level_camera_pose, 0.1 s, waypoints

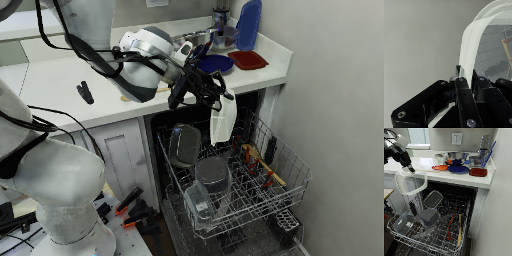R 107 418 646, 87 50 -3, -50 87 4, 9. Camera 547, -1 64 77, 100 1 0
R527605412587550497450587504009

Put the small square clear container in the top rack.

R537609414587549499451587501000
